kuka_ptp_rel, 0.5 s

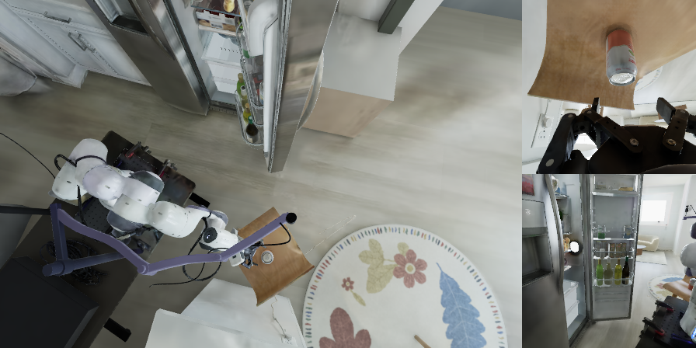R joints -83 58 -7 -96 -13 200 14, 800 51 762, 70 5 -71, -6 100 0, 88. Camera 727 164 2054, -11 19 -98, 86 51 0

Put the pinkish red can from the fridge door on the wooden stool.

PTP_REL {A1 0.05, A2 0.00, A3 -0.05, A4 0.04, A5 -0.07, A6 -0.04, A7 0.10}
GRIP(87.4)
